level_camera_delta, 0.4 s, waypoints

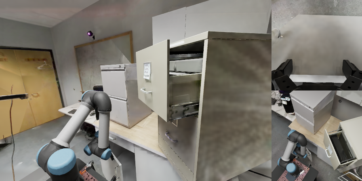R -286 835 869, 20 97 15, -63 0 78, 85. Camera 669, -1 23 97, 100 6 0

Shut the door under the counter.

R523502518504493496500
